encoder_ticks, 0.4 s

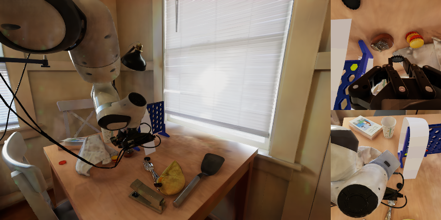R joints -50 46 57 -130 9 166 -98, 560 182 78, 14 63 -77, -99 14 -7, 30. Camera 174 -503 434, 70 68 -23, 70 -71 0
1481,2575,2692,564,2152,3942,934,30

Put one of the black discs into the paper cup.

1708,2417,2594,640,2099,3839,1068,0
